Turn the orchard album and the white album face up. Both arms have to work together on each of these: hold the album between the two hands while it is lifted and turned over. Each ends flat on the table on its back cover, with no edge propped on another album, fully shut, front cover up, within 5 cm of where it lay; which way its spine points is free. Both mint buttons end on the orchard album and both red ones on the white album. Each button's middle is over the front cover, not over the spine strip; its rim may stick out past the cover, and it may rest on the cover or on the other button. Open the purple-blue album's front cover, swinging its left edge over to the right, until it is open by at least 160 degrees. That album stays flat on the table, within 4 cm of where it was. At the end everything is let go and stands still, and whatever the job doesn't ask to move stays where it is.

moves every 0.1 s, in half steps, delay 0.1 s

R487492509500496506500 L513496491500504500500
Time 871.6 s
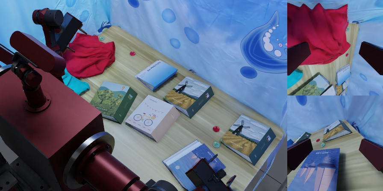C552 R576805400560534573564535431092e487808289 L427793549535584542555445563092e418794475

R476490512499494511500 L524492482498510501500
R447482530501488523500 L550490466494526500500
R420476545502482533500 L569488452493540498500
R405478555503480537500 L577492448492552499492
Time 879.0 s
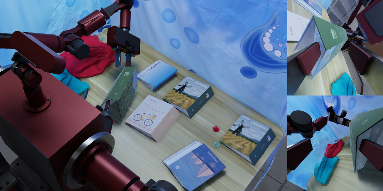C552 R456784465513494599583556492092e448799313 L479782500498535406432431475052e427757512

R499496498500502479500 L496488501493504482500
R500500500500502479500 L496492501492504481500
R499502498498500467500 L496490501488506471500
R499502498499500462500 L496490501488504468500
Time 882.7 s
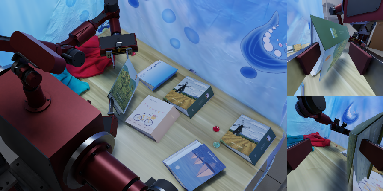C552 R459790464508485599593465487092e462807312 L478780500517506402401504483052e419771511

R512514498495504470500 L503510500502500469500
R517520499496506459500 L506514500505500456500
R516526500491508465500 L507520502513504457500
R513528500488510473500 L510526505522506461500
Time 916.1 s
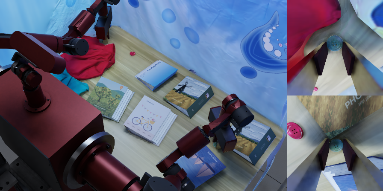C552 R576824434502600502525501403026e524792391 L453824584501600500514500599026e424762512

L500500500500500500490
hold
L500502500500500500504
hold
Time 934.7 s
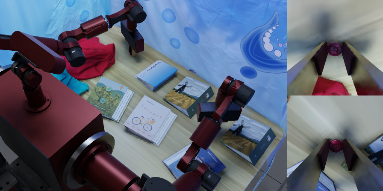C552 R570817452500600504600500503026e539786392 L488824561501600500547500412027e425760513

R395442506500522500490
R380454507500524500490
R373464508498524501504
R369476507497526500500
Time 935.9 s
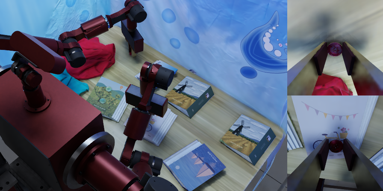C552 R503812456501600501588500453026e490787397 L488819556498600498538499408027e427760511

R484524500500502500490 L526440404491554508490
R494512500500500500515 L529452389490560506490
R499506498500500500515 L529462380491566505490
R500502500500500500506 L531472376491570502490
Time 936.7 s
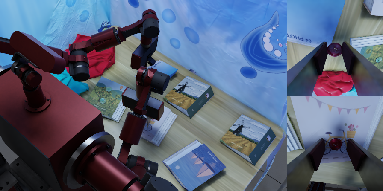C552 R501813455503600506589500454041e488792391 L500804507489599492444488418027e438762494

R522468452540478482507 L529502370495568488490
R529474436549476474511 L528514376497566487490
R534480426554476467509 L526522383500562487490
R541484412550480460512 L519528405501550489490
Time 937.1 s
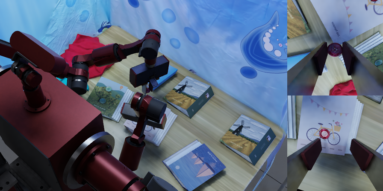C552 R506807444515592537595497469056e489803375 L506806484494600494414492450027e439767485

R546486403546484453510 L515534425501538489490
R548490396531490444512 L509532453502524493490
R552494385519496436510 L502530472500514497490
R553494389502500435512 L501520486500506497514
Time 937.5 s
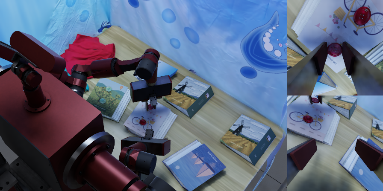C552 R517803421544562565590464474077e499818333 L509812470500600495403499474027e438773479

R550500395487504435510 L500512494
R544502407474504438508e498492402 L500506500500500500507
R538500415462504440506e476488423
R528502434459504451500 Le501502489
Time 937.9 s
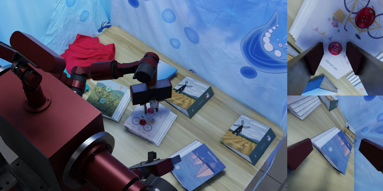C552 R527803400571546554562423484092e505818309 L509814469501600495403500475042e438774478

R521506445457502455500 Le501504486
R513506466468502469500
R506506482479502481500e472494479
R502502490491500492500e476494484
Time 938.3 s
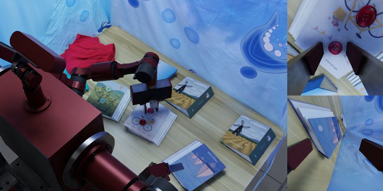C552 R531804392582538543541409504092e501817303 L509814469501600496403500475042e438774477

R499502496
hold
hold
hold
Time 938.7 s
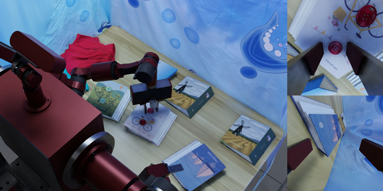C552 R530804392582539543540409505092e499816302 L509814469501600496403500475042e438774477

R505504503 L497490503
R508508506 L495480507
R513516510497502500500 L485460523499502498500
R519524513 L474444540496502498500
R521522516 L459442563493502495500
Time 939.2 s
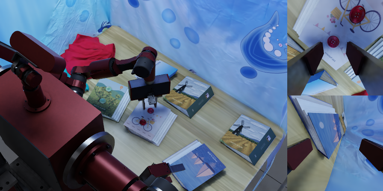C552 R533808394582539542541409505092e501817302 L505807474501600494403500476042e436774481

R523518515e513500497 L448442584492502494500
R520512512e507500499 L438452597494502492500
R516506510 L437460598495502491500
R509500508502502499500 L434470601495500491500
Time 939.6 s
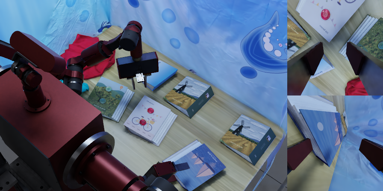C552 R537810396582539542541409505092e504817303 L495797490506599490403504478042e431774492

R504496502504504499500 L432476602495500491500
R500490494513508497500 L431482604498498491500
R498486491522514495500 L429486608499498490500
R495482488526518494500 L428494606501498489500
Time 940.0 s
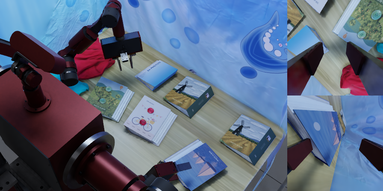C552 R538809396585534540539408496092e504817303 L480792512513598487403510478042e420777506

R493480485529520494500 L429500605504496489500
R495482485532520494500 L439508586504496489500
R497486487532520494500e468496496 L449514567503496492500
R500486487531518497491e469496495 L468514540
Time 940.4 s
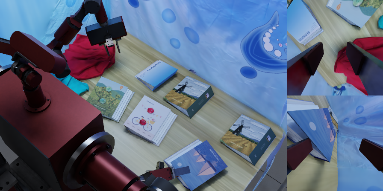C552 R537805393593520532531411466092e499817304 L465793534522597490405519476042e405780517

R504486489533514501491 L484508519502500499500
R511488491532512504492 L495504507
R513488494531510505494
R510490497521506506500e493498498
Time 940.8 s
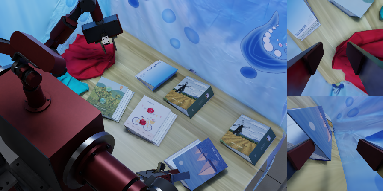C552 R539802391595516528530423443080e496816303 L464794537523597491405520476042e402781518

R507494496512504505500e488498495
R503500497507502502500
hold
hold
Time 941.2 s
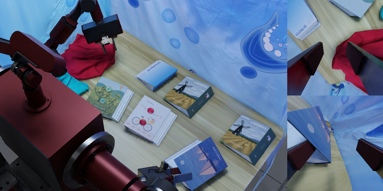C552 R540801391595516527530428437080e496816304 L464794537523597491405520476042e401781518

hold
hold
R502498499508502503468
R502496496516504507468
R506492492530508511466
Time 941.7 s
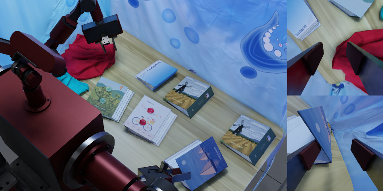C552 R540801391595516527530432433051e496816304 L464794537523597491405520476042e401781518

R511488488543510516473
R514488483548512519485
R517488480552514521491
R520488478551516520500
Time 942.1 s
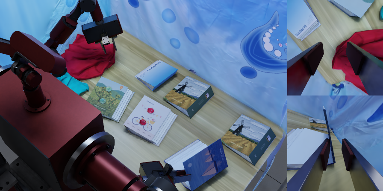C552 R543798387595521525531466411020e496816304 L464794537523597491405520476042e401781518

R525490474551518520500e498498491
R525494476551518520505e497496490
R525498476550520518505
R526502478550520518507
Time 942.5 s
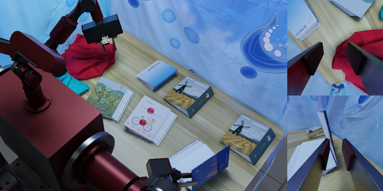C552 R548797382594526520519507402024e498816303 L464794537523597491405520476042e401781518

R527502479551520517506
R526506478550522515509
R525508476550522515508e500496484
R525512474550522515514e499492474
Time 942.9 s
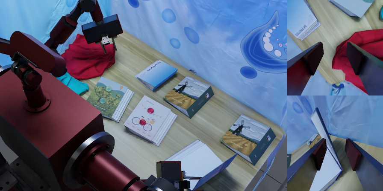C552 R554797378594531516500547412037e500816301 L464794537523597491405520476042e401781518

R524518472550522515512
R525522474551522514523
R523526475550522513520
R520530480549522511527
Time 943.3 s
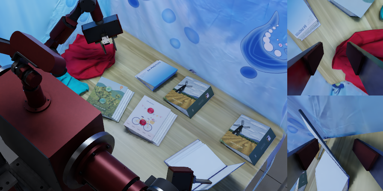C552 R559802372592536514479576439070e502814295 L464794537523597491405520476042e401781518

R519532482550522510522e496484461
R514530486542518509505e489484465
R507528489532514507500
R492518488520508504500
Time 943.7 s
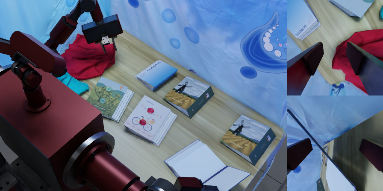C552 R562808369592538513467590471092e502811288 L464794537523597491405520476042e401781518

R483508486507504502500
R474496482
R472486479
R473472481
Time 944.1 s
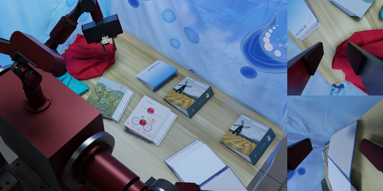C552 R558808366592538512466590474092e499810284 L464794537523597491405520476042e401781518

R474460482e455490494
R482466489e456492495
R489478493
R495490497
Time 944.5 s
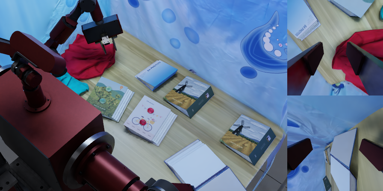C552 R553801363591538512466590474092e492808283 L464794537523597491405520476042e401781518

hold
hold
hold
hold
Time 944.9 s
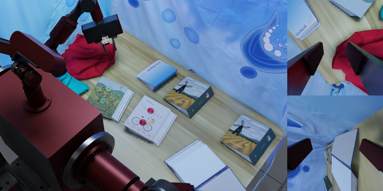C552 R553800363592538512466590474092e492808283 L464794537523597491405520476042e401781518

hold
hold
hold
hold
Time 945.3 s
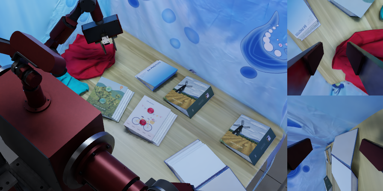C552 R553800363592538512466590474092e492808283 L464794537523597491405520476042e401781518

hold
hold
hold
hold
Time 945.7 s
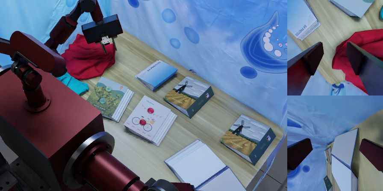C552 R553800363592538512466590474092e492808283 L464794537523597491405520476042e401781518

hold
hold
hold
hold
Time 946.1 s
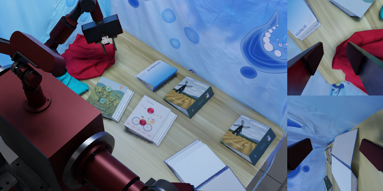C552 R553800363592538512466590474092e492808283 L464794537523597491405520476042e401781518

done
